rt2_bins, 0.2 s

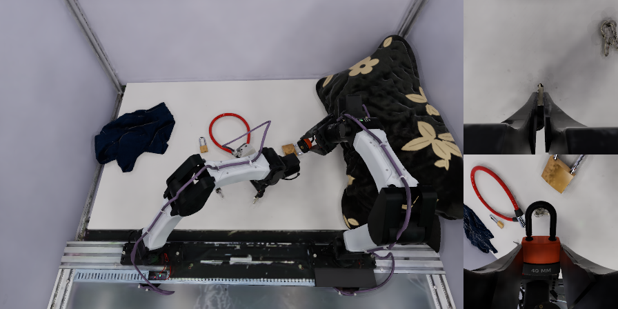R 340 -212 174, 47 30 -83, -62 -56 -55, 42. L 251 -42 47, 44 28 -85, 65 -76 9, 7. Camera -163 2 965, 50 5 -87, 2 -100 -4

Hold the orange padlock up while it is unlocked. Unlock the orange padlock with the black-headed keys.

0 128 128 127 128 129 127 255 129 128 129 128 127 129 184
